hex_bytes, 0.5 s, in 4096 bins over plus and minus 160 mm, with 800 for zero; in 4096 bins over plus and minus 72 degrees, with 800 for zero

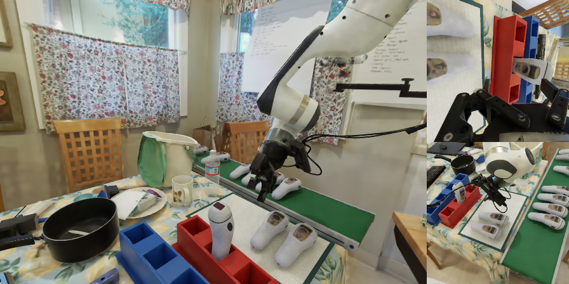R 131 304 530, -44 69 -58, -48 -72 -50, 84. Camera 471, 1 27 96, 100 -4 0

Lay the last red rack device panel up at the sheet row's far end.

73BAB68D287775939E006
